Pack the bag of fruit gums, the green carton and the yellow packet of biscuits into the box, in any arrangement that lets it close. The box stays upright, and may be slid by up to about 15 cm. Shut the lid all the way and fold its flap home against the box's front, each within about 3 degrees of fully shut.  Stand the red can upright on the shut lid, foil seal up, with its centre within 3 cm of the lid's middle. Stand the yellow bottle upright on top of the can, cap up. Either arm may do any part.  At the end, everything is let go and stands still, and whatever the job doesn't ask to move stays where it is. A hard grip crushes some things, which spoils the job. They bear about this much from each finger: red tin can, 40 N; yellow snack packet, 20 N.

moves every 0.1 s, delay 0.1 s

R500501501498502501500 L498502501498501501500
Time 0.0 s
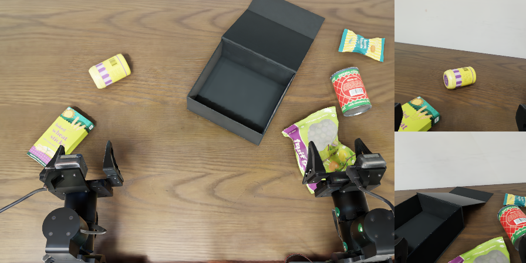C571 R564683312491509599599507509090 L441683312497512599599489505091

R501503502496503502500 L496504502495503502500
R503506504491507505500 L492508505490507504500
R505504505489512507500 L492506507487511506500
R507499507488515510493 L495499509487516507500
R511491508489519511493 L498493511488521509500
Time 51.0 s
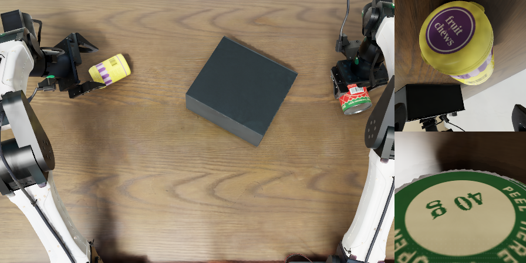C571 R593723355502598483598501519069 L440710365563570532474480595084

L487495498488485501500
L488495498489486501500
L487497498489486501500
L488499498491488501500
L490500498491489502500
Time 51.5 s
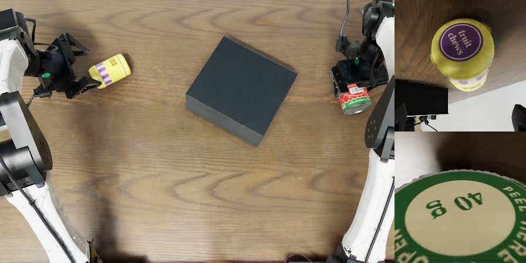C571 R593723355502598483598501519069 L437709364560574532458494591084

L491500498492490502500
L492500498493492502500
L493500498495494502500
L494500498496495502500
L495501498497496502500
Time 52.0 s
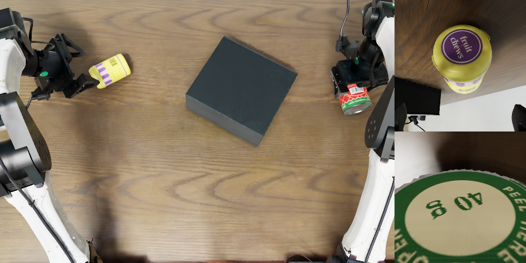C571 R593723355502598483598501519069 L436709364558575532453498588084

L496501498497497502500
L496501497497497502500
L497500498498498502500
L498499498
L499499499
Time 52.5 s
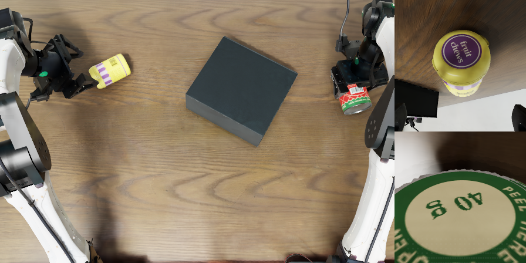C571 R593723355502598483598501519069 L435710364556576532451500587084

L500498499
L500497499
L500497499
L500497500
L500497500
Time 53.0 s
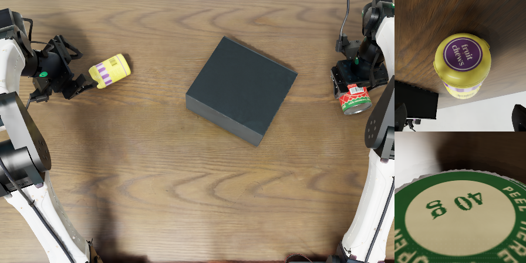C571 R593723355502598483598501519069 L434710364556577531450501587084

L501497500
L501497500
L501497500
L501498500
L500497500
L500497500
L501498500
L500498500
L501498500
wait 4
R500495500 L502503501
R500490500 L503506503500499500500
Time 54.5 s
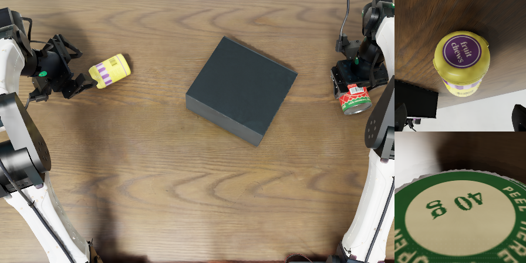C571 R593723355502598482598501519069 L434709364556577532450500587085

R497480501503501499500 L508514506
R495472502505501499500 L513522509
R489464501508503499500 L518531509497498499500
R483463501511505498500 L525539509495499498500
R476466499513506498500 L525544506492499498500
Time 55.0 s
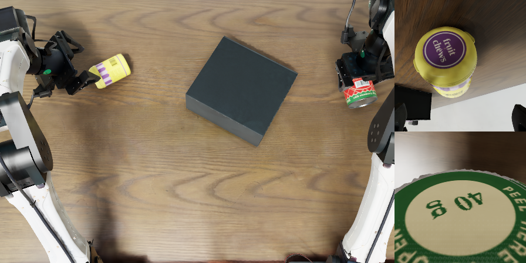C571 R592712356503599489598499518069 L436711369554575537450493586085

R472473497513507499500 L522549503491499498500
R471478495513509499500 L516545500491498498500
R471480495514510499500 L512539497491498499500
R469482494515510499500 L508532496492498499500
R469482494516511499500 L506529496493499499500
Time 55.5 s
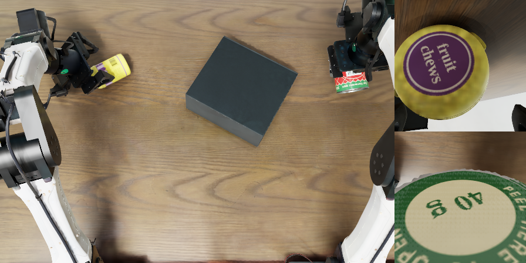C571 R580695358507598518599491511069 L442717372555575537449495586085

R469485494517512498500 L505529495493499499500
R470488494517513498500 L505529494493500500500
R471492494517514498500 L505528494493500500500
R472494494518514497500 L505528494493500499500
R473496495518515497500 L505524495494500499495
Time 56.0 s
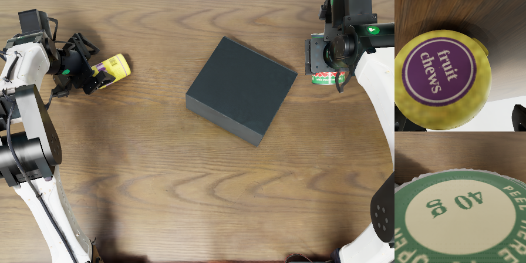C571 R566685358511589544599488500069 L442720371555576535449497586085

R475498494518515497500 L503514497497500500495
R477499495519516497500 L502504500499500500490
R478501495520516496500 L500499501500500500490
R479502495520516496500 L500499501500500500490
R480504495520516495500 L500499501500500500490
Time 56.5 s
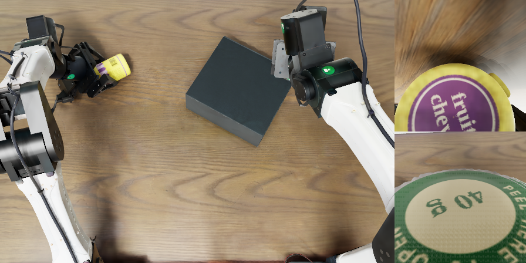C571 R548679359519569570598488485069 L444724370555577532449501586069

R482507495521517495500 L500499501500500500490
R482509495521517495500 L500499501500500500490
R483516494521517494500 L500499501500500500490
R484524495520517493500 L500499501501500500490
R485538494517517491500 L500499501501500500495
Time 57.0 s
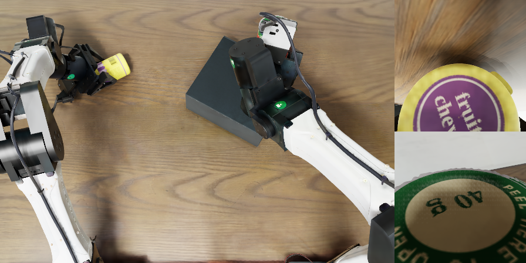C571 R535674360527542587596497471069 L444724370555577532449501586059

R485545493515517490500 L500499501500500500495
R490548491512515490500 L500499501500500500495
R495550490508513490500 L500499501501500500505
R504551490501511489500
R508551491497508489500
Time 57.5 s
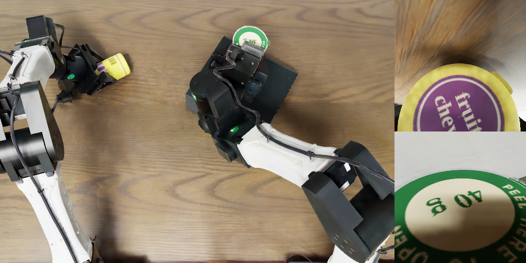C571 R524682361539517590591506459069 L444724370555577532449501586059

R509546492496506491500
R508543492495504492500
R507540492495503493500
R506538492495502494500
R505535493495502494500
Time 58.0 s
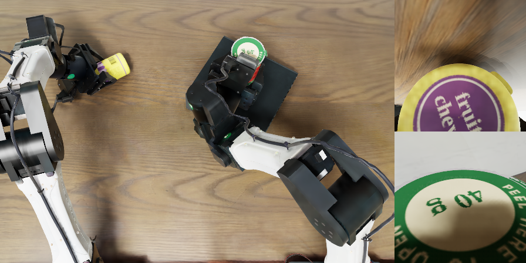C571 R525690361544515589589504455069 L443724370555577532449500586059

R505533493495502494500
R505530493495502494521
R505527492495501494521
R504525492495501495512
R504524491495501495500
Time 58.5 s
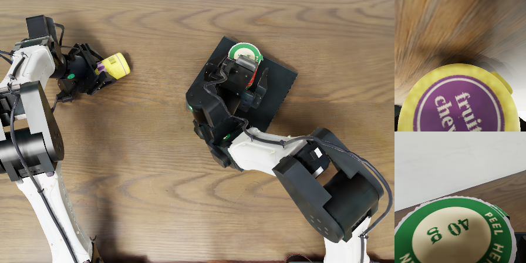C571 R525691361544515588589503455089 L443724370555577533449500586059

R501522485495501495500
R498520480495501495500
R495514472497501496500
R495506470499502498500
R499502474500503499500
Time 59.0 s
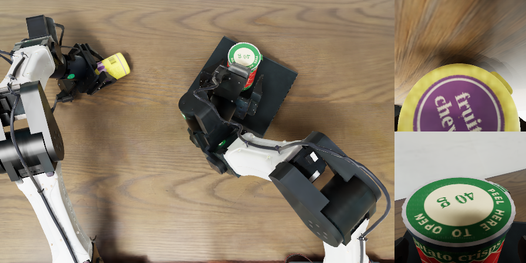C571 R521694355543517589590496457089 L443724371555577533449500586059

R501499478501504501500
R503501481501504500500
R502500482502503501500
R501500484502503501500
R502501486501503500500
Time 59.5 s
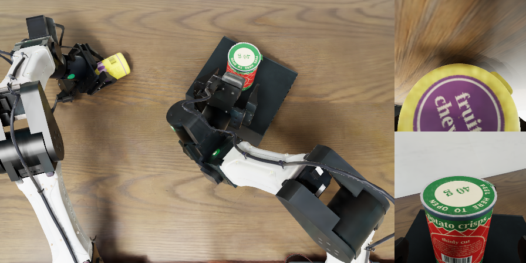C571 R519690350544517588590496456089 L444724371555577533449500586059

R503503489501503501500
R502501490502503501500
R501499491502502502500
R499497491502502501500
R500498492503502502500
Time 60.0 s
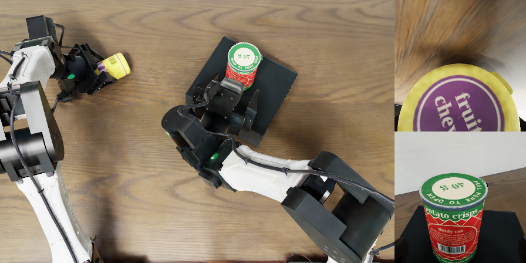C571 R519690346544518588590494456089 L444724370555577533449500586059

R500499495503502502500
R501500496503502501500
R501501497502502501500
R501502497502502501500
R501502497502502501500
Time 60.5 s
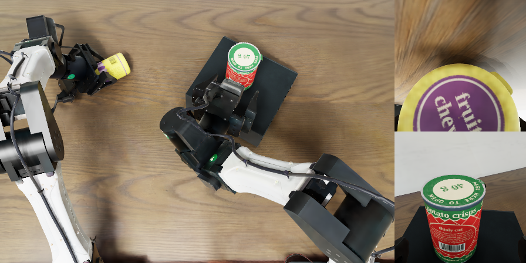C571 R519689346544517588590496456089 L444724370555577533449500586059

R501502498
R501503498
R501503499
R500504499
R500504500
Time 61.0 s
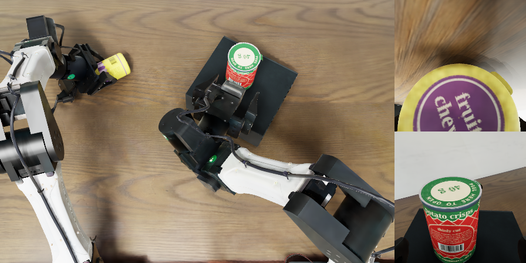C571 R519688345546516588589498454089 L444724370555577533449500586059

R500504500
R500504500
R500504500
R500504500
R500504500
R500504500
R500504500
R500504500
R500503500
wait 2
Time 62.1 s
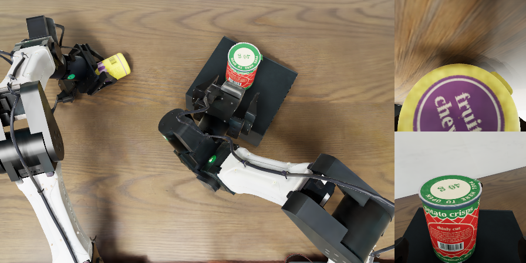C571 R519689345546516587589498454089 L444724370555577533449500586059

hold
R499502497500499499500 L499494501
R497503494500498499500 L499490500
R493507485500495498500 L502478501501502503500
R491511478500492497500 L505467502503503505500
R488512472501490496500 L512456507507508510500
R487511470501489495500 L519446512512513513500
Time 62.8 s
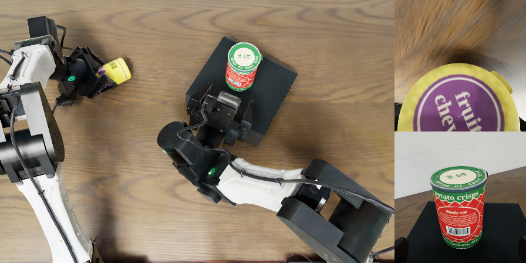C571 R514692339538514592592503462089 L445722365553581525450506587059

R487511469500489493500 L524441515516516516500
R488512469500489492500 L524441516518518517500
R488513470500490492500 L523444514517519518500
R488515470500490491500 L523448513516519519500
R489515472500490492500 L523450512516519519500
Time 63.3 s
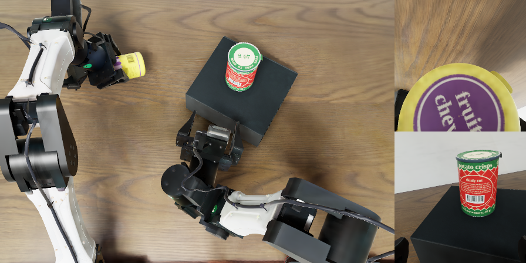C571 R507695328523510597597505476089 L455709365543588522470491595059

R491514473500491492500 L523450512517519519500
R494511480500493492500 L523450512517519519500
R497508485500495493500 L523450511517519519500
R501505493500498494500 L524451511517519519500
R503504496499499494500 L524452511518519518500
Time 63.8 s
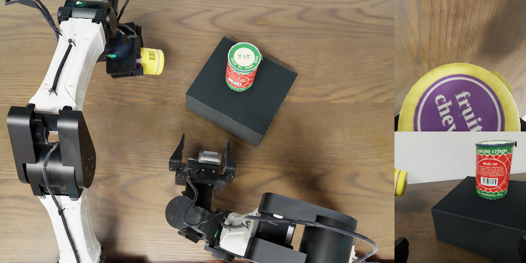C571 R502699319512507599599502488089 L466699364527594521499478598059

R504503499499500495500 L523453510518519518500
R503502499499500496500 L523453509517519518500
R503502499500500497500 L523452509517519519500
R503501499 L524453510518519519500
R503502499 L525456510518519519500
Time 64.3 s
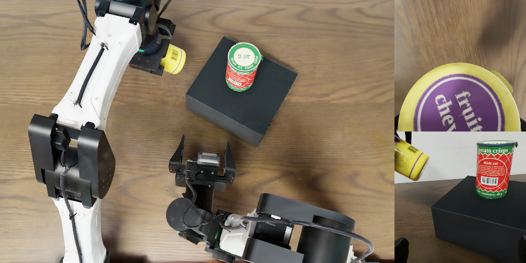C571 R502699318512507599599500488089 L478689362513596527530471591059

R502501499 L524458508517518519500
L524460508516518519500
L524462509516517519500
L525467510515517519500
L525474510514517520500
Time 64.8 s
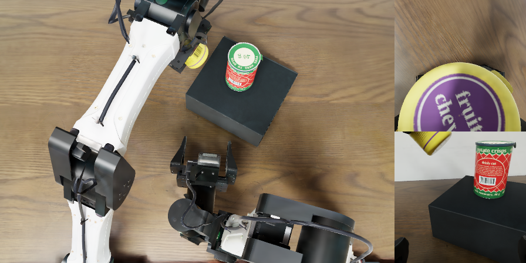C571 R503699318512507599599497488089 L490676361501592540558467574059

L526480509513517521500
L526483509513516522500
L527482508514516522500
L527481508514515522500
L527482508514515523500
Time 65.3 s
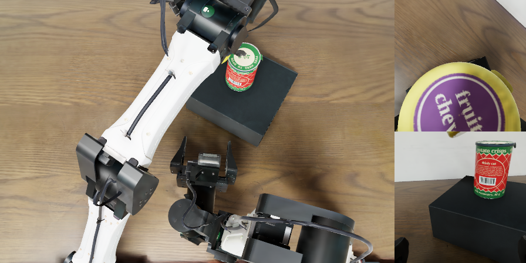C571 R503699318512507599599497488089 L503669360492584553581475553059

L527483509515514522500
L517488509512510517500
L515489509511508515500
L515489511512507513500
L516490511512506513500
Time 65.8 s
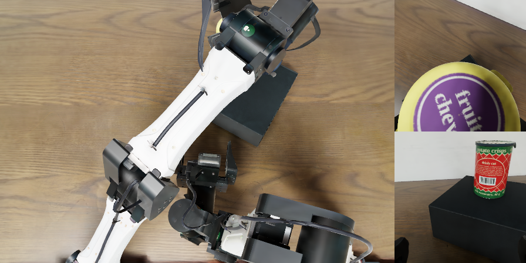C571 R503699318512507599599497488089 L513665359486575564593488535059

L513493508509505511500
L511498508507504510500
L509498510507503508500
L508497510507503507500
L509499508506503507500
